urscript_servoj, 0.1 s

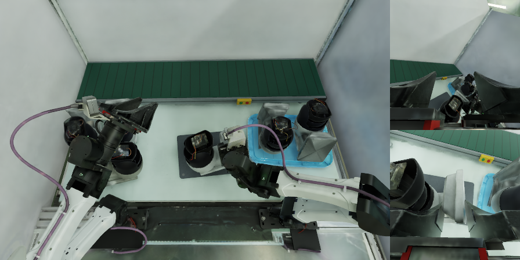R joints 65 62 32 -3 48 20, 224 -95 149, 91 21 -36, 26 -96 10, 43. L joints -22 33 38 16 8 -36, 238 166 400, 81 -47 35, -58 -63 52, 87. Camera -175 8 951, 51 2 -86, 1 -100 -2
servoj([1.1411, 1.0789, 0.5582, -0.0582, 0.8374, 0.3478]) # right
rq_move(128) # right
servoj([-0.3847, 0.5843, 0.6581, 0.2737, 0.1344, -0.6228]) # left
rq_move(0) # left

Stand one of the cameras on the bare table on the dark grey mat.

rq_move(255) # right
